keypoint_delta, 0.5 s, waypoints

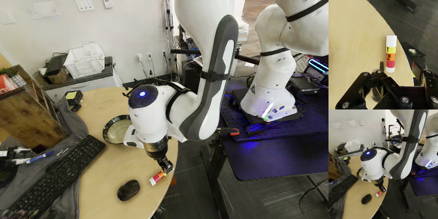R -66 543 251, 0 100 1, 59 0 -81, 60. Camera 661, -7 70 71, 100 10 0

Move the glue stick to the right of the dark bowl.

R491597500499500504504500497
